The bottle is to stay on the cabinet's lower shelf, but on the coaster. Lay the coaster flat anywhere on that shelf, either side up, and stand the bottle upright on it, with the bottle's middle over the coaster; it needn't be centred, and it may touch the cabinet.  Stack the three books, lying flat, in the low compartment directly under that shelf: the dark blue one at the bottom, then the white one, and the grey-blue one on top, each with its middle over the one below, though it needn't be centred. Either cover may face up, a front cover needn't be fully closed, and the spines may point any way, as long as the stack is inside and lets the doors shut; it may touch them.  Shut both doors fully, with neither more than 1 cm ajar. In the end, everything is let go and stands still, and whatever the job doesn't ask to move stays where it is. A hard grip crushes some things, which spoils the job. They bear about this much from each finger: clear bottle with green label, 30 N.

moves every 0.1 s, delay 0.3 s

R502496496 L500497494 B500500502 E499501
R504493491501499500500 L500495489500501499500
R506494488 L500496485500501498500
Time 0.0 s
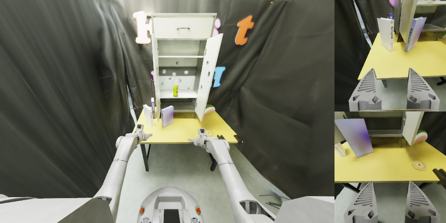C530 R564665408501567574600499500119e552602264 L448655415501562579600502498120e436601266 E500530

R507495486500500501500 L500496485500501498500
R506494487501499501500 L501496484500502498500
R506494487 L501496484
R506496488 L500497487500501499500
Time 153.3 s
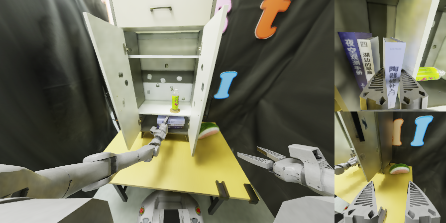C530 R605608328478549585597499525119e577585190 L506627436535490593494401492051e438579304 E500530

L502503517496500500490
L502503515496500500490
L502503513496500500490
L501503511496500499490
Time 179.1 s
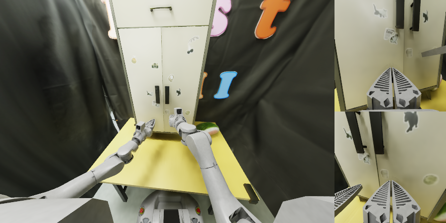C530 R510603408483531594599501517007e542603253 L473616411535501594594501465006e399582267 E500530

R505501485 L490501487
R506501485499500499524 L490501487500500500523
R506502485499500500524 L490500487500500500523
R506502485499500500512 L490500487500500500512
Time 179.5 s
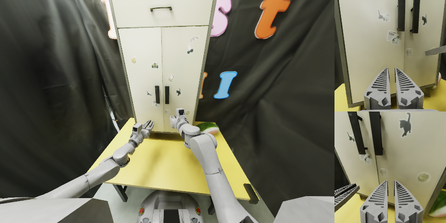C530 R513602403484531594599501517022e544604248 L469616406535501594594501465022e395580263 E500530

R507502485 L489500488
R506503490 L492500492
R505504491499500499524e507502495 L493500493500499500523
R506503490499500499524 L492499492500499499523
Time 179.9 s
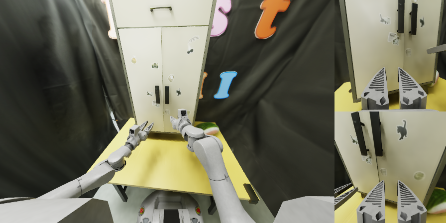C530 R515600398484531594599501517045e545604245 L466616402535501594594501465044e393578260 E500530

R508503490499500499512 L492500491500500499512
R507503490 L493500492
R504503490 L494500492
R503503491 L495499493
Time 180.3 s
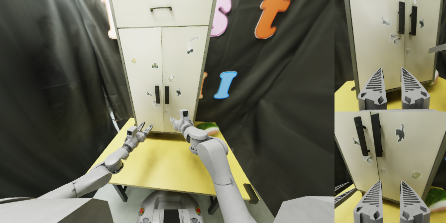C530 R517599395483531594599501517067e547605243 L464616399534501594594501466066e391576258 E500530

R503504493 L496499494
R503504493499500499523 L496499495500500500524e499500493
R503504493499500499523 L495499495500500500524e499500493
R503504493498500499513 L498503493500500500513
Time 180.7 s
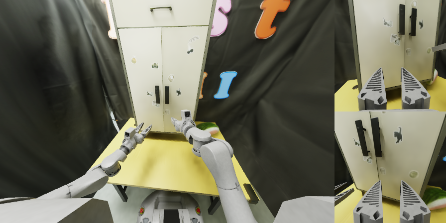C530 R519598392483531594599501517067e548605240 L461616396535501594594501465066e390575256 E500530

R503504494 L499502494
R503503495 L497499496
R503502495 L496498496
R503503494 L496498495
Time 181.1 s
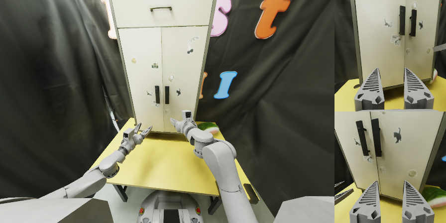C530 R519598390483532593598500517089e549605239 L460616395534501594594501466089e389574254 E500530

R503504494 L496499495
R502504494 L496499496
R502504493 L495499496
R502504493 L495499496
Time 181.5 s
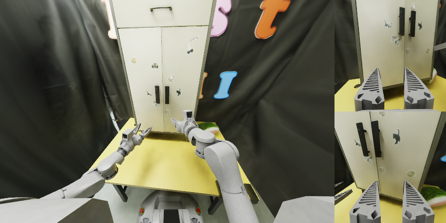C530 R521597389484532593599500517089e549605238 L459616393534501594594501466089e389574253 E500530

R503504494 L495499496
R502504495 L496498497
R501504496 L497499498
R500505497 L498499499
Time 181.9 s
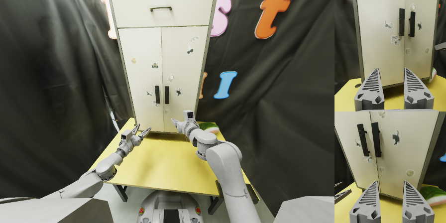C530 R521597387484532593599500517089e549605237 L458616392534501594594501466089e388573252 E500530

R500505498 L498499500
R500505498 L498499500
R500505498 L498499500
R500504498 L498499500
R500502499
hold
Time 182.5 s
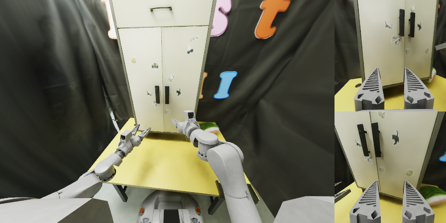C530 R522597387484532593599500517089e549605237 L458616391534501594594501466089e388572252 E500530

hold
hold
hold
hold
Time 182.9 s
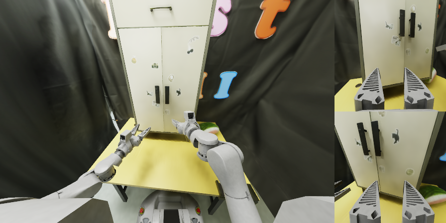C530 R522598386484533593599500517089e550605237 L457616391534501594594501466089e388572252 E500530

hold
hold
hold
hold
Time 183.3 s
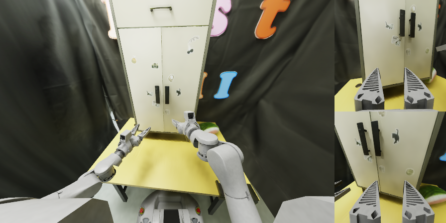C530 R522598386484533593599500517089e550605237 L457616391534501594594501466089e388572252 E500530

hold
hold
hold
hold
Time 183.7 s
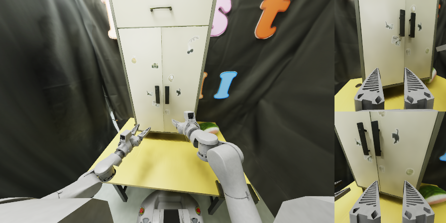C530 R522598386484533593599500517089e550605237 L457616391534501594594501466089e388572252 E500530

done
